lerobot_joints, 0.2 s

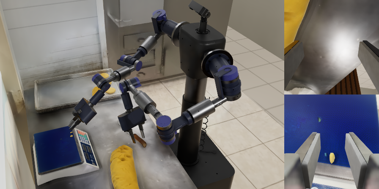R joints 163 -107 -94 -23 -23 50 30, 791 63 161, 76 13 -63, 18 -98 1, 26. L joints 17 70 -12 -86 -79 118 -12, 447 273 140, -14 40 -90, -93 -36 -1, 58. Camera 864 1473 1310, -28 -78 -56, -94 34 0
{"right_j1.pos": 163.0, "right_j2.pos": -106.7, "right_j3.pos": -94.1, "right_j4.pos": -23.1, "right_j5.pos": -22.6, "right_j6.pos": 49.6, "right_j7.pos": 30.3, "right_grip.pos": 28, "left_j1.pos": 16.7, "left_j2.pos": 70.4, "left_j3.pos": -12.1, "left_j4.pos": -85.7, "left_j5.pos": -78.6, "left_j6.pos": 118.1, "left_j7.pos": -11.6, "left_grip.pos": 64}

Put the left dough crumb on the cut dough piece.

{"right_j1.pos": 165.1, "right_j2.pos": -106.8, "right_j3.pos": -94.8, "right_j4.pos": -17.5, "right_j5.pos": -23.6, "right_j6.pos": 46.7, "right_j7.pos": 33.3, "right_grip.pos": 27, "left_j1.pos": 16.7, "left_j2.pos": 70.4, "left_j3.pos": -12.1, "left_j4.pos": -85.7, "left_j5.pos": -78.6, "left_j6.pos": 118.1, "left_j7.pos": -11.6, "left_grip.pos": 64}
